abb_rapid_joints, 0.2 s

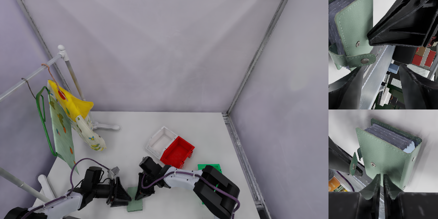R joints 54 106 57 -11 -26 55, 148 70 42, -9 62 -78, 7 -77 -63, 4. L joints -13 71 12 3 60 -42, 126 112 71, 8 -91 -41, 11 -40 91, 49. Camera -59 -36 893, 68 -3 -73, -1 -100 3
T_ROB_R: MoveAbsJ [53.7,106.2,57.4,-11.4,-25.7,54.6], vmax, fine, tool0;
T_ROB_R: g_MoveTo 4.1;
T_ROB_L: MoveAbsJ [-12.7,70.5,11.5,2.8,60.0,-41.8], vmax, fine, tool0;
T_ROB_L: g_MoveTo 49.2;

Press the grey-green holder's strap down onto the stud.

T_ROB_R: MoveAbsJ [53.6,106.5,56.9,-11.7,-24.4,54.2], vmax, fine, tool0;
T_ROB_R: g_MoveTo 3.6;
T_ROB_L: MoveAbsJ [-15.0,73.2,13.0,10.1,55.0,-46.1], vmax, fine, tool0;
T_ROB_L: g_MoveTo 49.8;
